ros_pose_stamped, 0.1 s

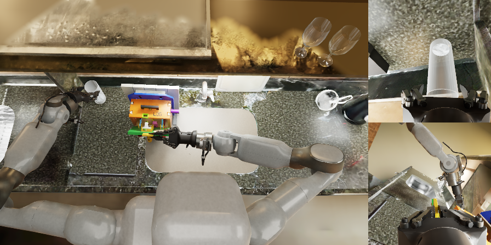R 345 123 220, 11 99 -12, 85 -3 53, 11. L 593 431 131, 68 -19 -71, 26 96 0, 77. Camera 50 -5 1217, 33 -1 -94, 1 -100 1
right_pose: {position: {x: 0.3447, y: 0.1226, z: 0.2200}, orientation: {x: -0.396, y: -0.634, z: -0.599, w: 0.288}}
right_gripper: {position: 0.0109}
left_pose: {position: {x: 0.5934, y: 0.4305, z: 0.1315}, orientation: {x: 0.122, y: 0.916, z: -0.051, w: 0.379}}
left_gripper: {position: 0.0765}

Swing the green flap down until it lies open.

right_pose: {position: {x: 0.3328, y: 0.1234, z: 0.2127}, orientation: {x: -0.378, y: -0.645, z: -0.608, w: 0.267}}
right_gripper: {position: 0.0106}
left_pose: {position: {x: 0.5932, y: 0.4305, z: 0.1313}, orientation: {x: 0.123, y: 0.916, z: -0.052, w: 0.379}}
left_gripper: {position: 0.0759}
